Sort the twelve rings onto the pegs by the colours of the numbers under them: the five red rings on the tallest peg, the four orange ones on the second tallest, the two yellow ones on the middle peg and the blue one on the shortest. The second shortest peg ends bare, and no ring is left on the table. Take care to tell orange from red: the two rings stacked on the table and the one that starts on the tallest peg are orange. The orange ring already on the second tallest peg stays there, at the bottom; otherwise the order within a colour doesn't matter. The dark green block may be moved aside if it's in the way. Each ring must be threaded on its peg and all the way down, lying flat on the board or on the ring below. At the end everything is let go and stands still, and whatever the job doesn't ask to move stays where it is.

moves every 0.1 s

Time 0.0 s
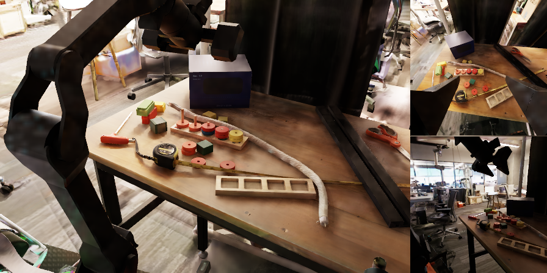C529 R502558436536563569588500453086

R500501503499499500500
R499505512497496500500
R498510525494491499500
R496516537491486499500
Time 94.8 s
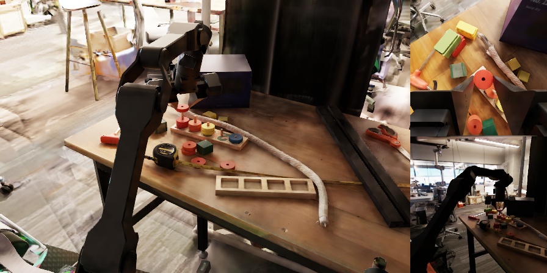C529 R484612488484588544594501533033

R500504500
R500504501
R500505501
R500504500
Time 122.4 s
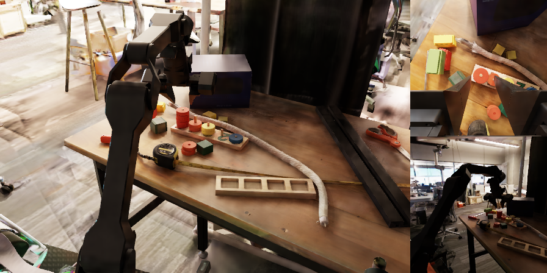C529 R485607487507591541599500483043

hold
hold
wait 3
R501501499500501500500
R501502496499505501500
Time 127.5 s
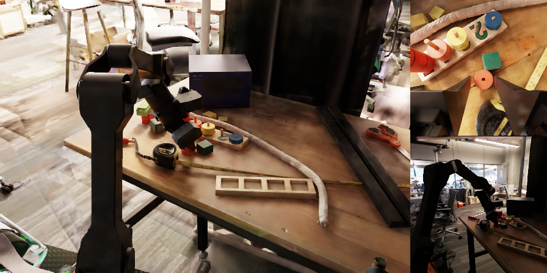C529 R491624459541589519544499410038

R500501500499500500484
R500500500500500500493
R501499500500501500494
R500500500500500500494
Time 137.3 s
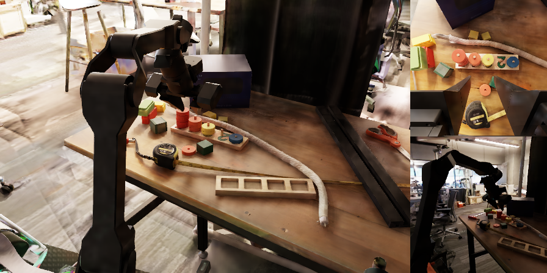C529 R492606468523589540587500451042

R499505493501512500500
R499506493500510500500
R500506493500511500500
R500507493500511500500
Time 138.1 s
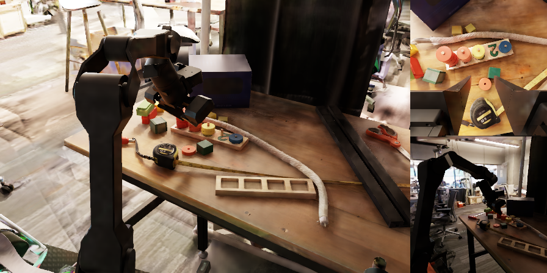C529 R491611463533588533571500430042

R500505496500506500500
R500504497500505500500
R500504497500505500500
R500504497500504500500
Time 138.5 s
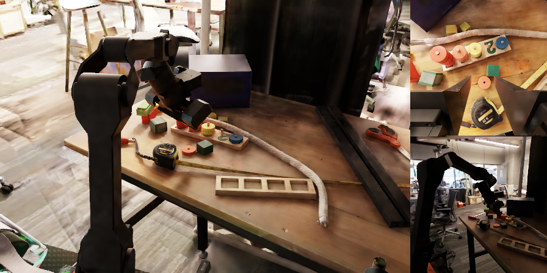C529 R491612462535588531566500425042

R500504498500503500500
R499503498500503500500
R500504497500504500500
R500504497500504499500
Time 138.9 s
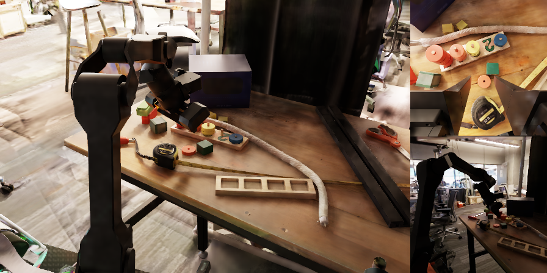C529 R491613461537588529563500422042

R500504498500503500500
R500503498500503500500
R500503498500503500500
R500504498500504500500
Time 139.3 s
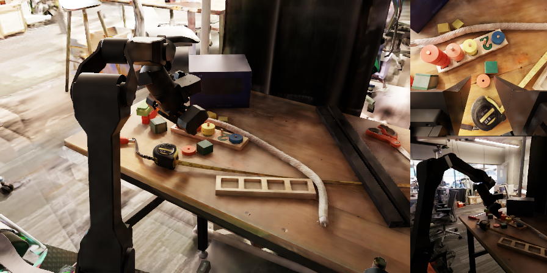C529 R491614460538588528559499419042

R500504498500504500500
R500504498
R500502499
hold
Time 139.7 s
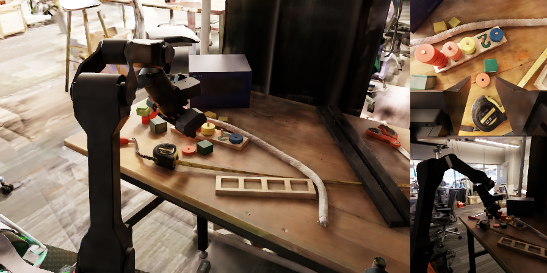C529 R491616460539588526557499418042

hold
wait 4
R500504499
R500508499
R500507499
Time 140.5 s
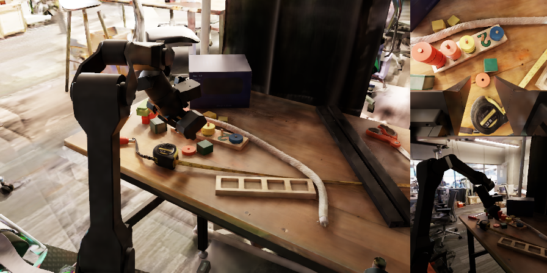C529 R491617459539588526557499418042

R500507499
R500508499
R500508499
R499507500
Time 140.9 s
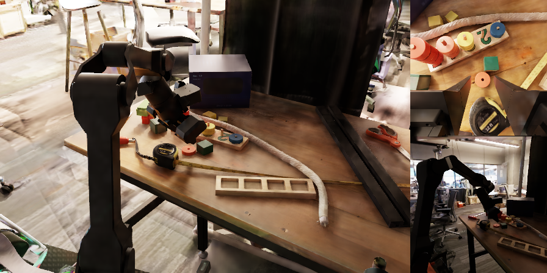C529 R491620459539588526557499418042

R499507500
R500506499
R500506499
R500506500
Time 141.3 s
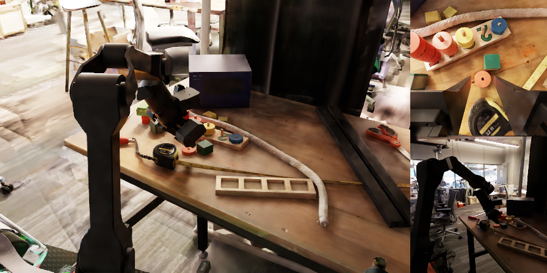C529 R490622459539588527557499418042

R500505501
R500505500
R500505500
R500505500
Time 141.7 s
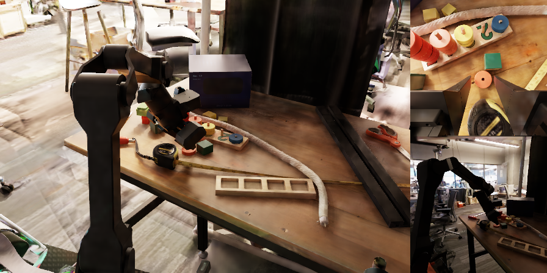C529 R490624459539588527557499418042

R500505500
R500505500
R500505500
R500505500
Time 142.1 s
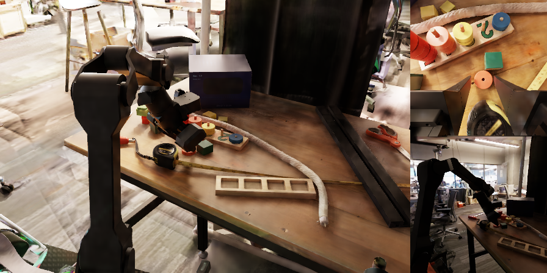C529 R491625459539588527557500418042

R500505500
R500505499
R500504500
R500502500
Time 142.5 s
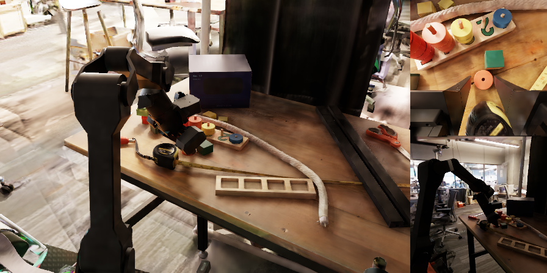C529 R490627459539588527557499418042

hold
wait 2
R500501500500500500484
R500501500500500500484
R500501500500500500493
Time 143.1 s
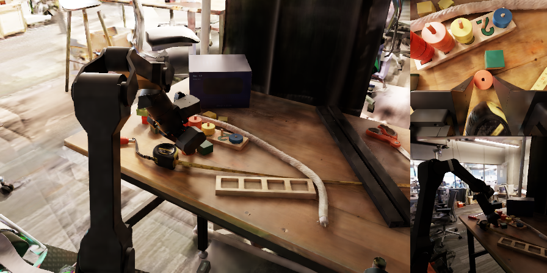C529 R490627459539588527557499418033

R500500500500500500494
R500500500500500500494
R500500500500500500494
R498499500500500500504
R496497500
R497488499
R498479500
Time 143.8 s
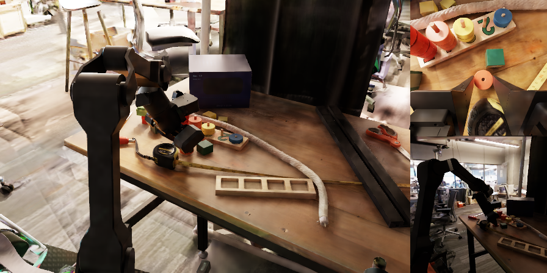C529 R489625458539588526557499418033

R500475504501495500500
R501478506500491500500
R502481510500486499500
R502483512501484499500
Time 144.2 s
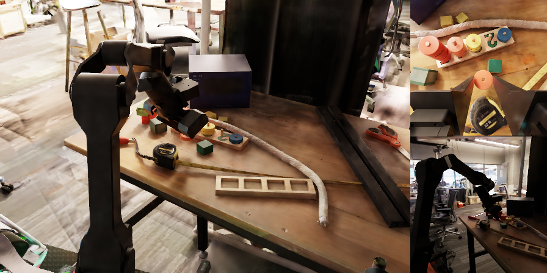C529 R490617461535588531568499426033

R502487512501483499500
R501488512500483500500
R501493507500490500500
R500497502500497500500
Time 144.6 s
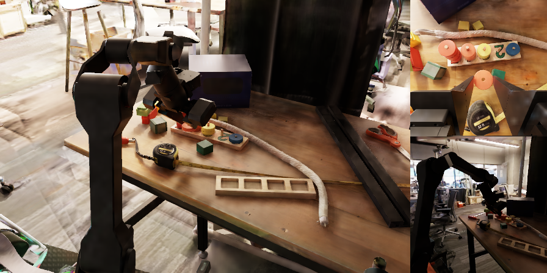C529 R490613465529588537580499440033

hold
hold
hold
hold
R501499501500499500500
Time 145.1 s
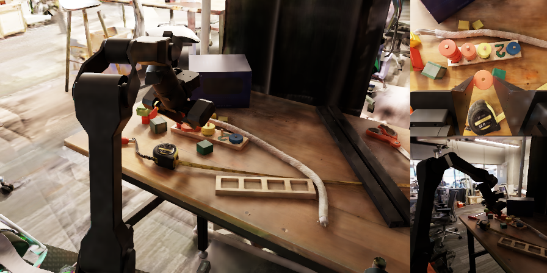C529 R490613465529588537580499440033

R501499505499496500500
R500499508498491500500
R500499512497485501500
R500499514496481501500
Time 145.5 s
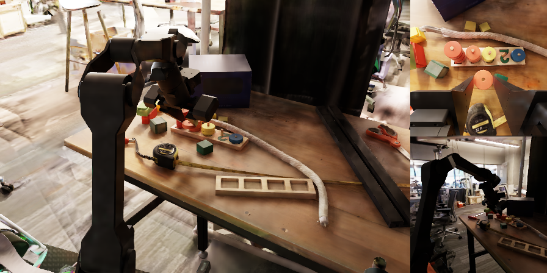C529 R491613469523590538588499452033

R501498517497478501500
R501498517498476501500
R501498518498475501500
R502497518500475501500
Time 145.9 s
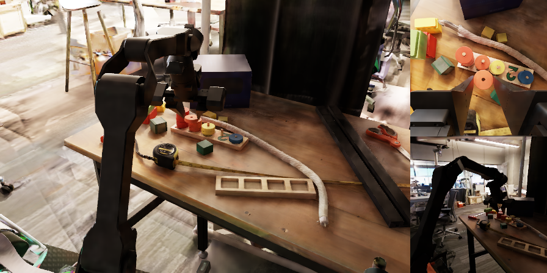C529 R491612475508591541598500483033

R503498516501475500500
R502499515502475500500
R503498513503477500500
R502498511503480500500
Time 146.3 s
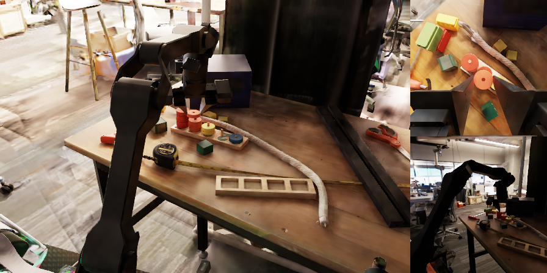C529 R493612481492590544599501515033

R502498509503484500500
R502498507503488500500
R501499504502492500500
R500499502501497500500
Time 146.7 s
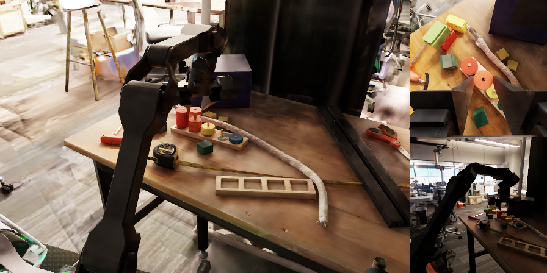C529 R493611484486588545596500530033

hold
hold
hold
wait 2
R500502500
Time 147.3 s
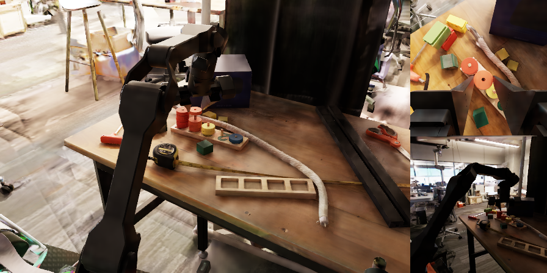C529 R493612484485588545595501530033

R501504499
R501503499
R501503500
R500503500
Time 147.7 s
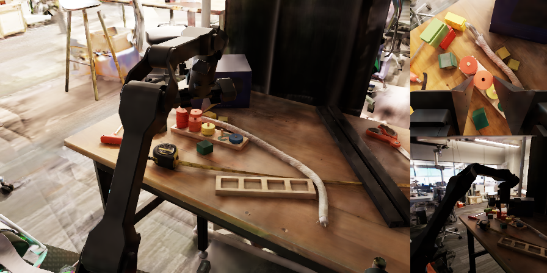C529 R493613483485588545596501530033

R499504500
R499503500
R500504500
R500504499
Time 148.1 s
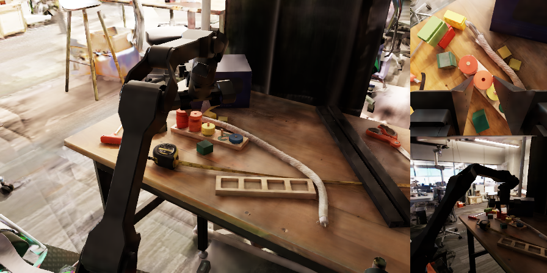C529 R493615483485588545595501530033

R500504500
R500503500
R500502500
R500503499
